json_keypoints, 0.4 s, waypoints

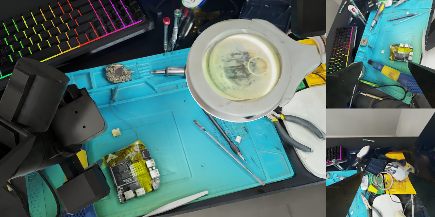R 351 -318 247, 75 -3 -66, -4 -100 0, 86. L 242 83 166, 41 -39 -82, -90 -32 -30, 86. Camera -50 25 792, 44 -9 -89, -20 -98 1
{"right": {"points": [260.3, -314.4, 325.4, 352.7, -264.9, 246.6, 349.0, -370.8, 246.9]}, "left": {"points": [192.4, 130.1, 264.8, 194.5, 65.8, 150.5, 289.7, 100.0, 182.2]}}

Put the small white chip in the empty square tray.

{"left": {"points": [220.2, 11.8, 185.3, 242.3, -86.1, 100.9, 328.1, -27.6, 122.1]}}
